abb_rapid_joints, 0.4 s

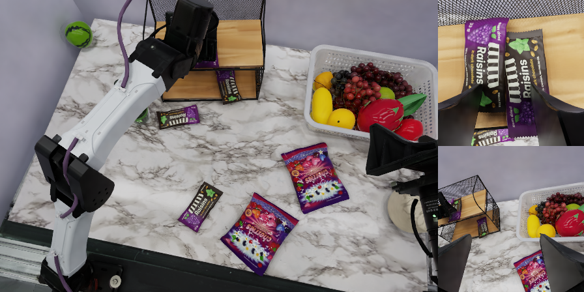R joints 4 54 66 -16 -4 16, 331 -267 394, 99 12 -8, 9 -95 -30, 86. L joints -24 134 133 -36 -25 -17, 592 122 198, 83 11 -55, 12 -99 -2, 61. Camera 134 -29 779, 32 7 -94, 18 -98 -1
T_ROB_R: MoveAbsJ [4.1,53.8,66.3,-16.3,-3.8,16.5], vmax, fine, tool0;
T_ROB_R: g_MoveTo 85.8;
T_ROB_L: MoveAbsJ [-24.1,134.2,133.4,-36.0,-25.3,-17.0], vmax, fine, tool0;
T_ROB_L: g_MoveTo 60.7;

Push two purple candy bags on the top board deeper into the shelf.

T_ROB_L: MoveAbsJ [-24.5,139.5,149.4,-47.8,-26.7,-19.2], vmax, fine, tool0;
T_ROB_L: g_MoveTo 60.3;
